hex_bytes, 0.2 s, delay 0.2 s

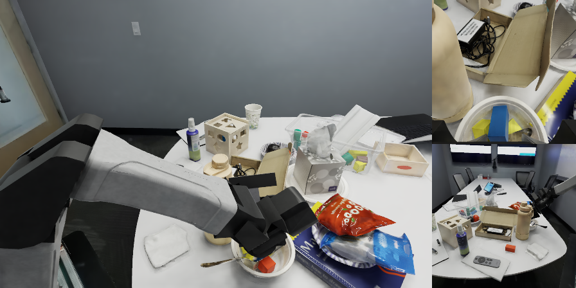R 89 464 344, 16 61 77, 98 -17 -7, 46. Camera 569, -2 52 85, 100 4 0

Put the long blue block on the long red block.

7FB8048398137F77FB613
